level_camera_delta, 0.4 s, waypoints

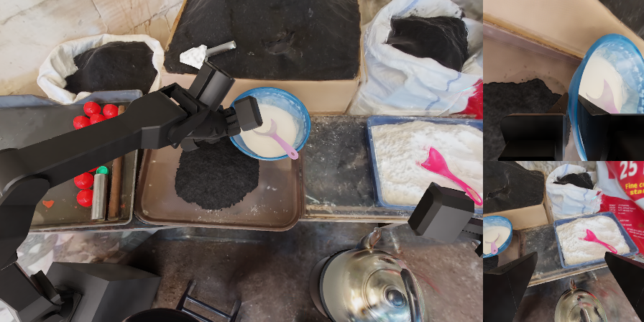R 311 358 92, 18 66 73, 97 1 -25, 85. L -24 539 306, 39 83 41, 88 -46 10, 5. Camera 628, 0 92 38, 100 0 0

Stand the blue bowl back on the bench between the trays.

R500500500500500500501 L501493500500500499495
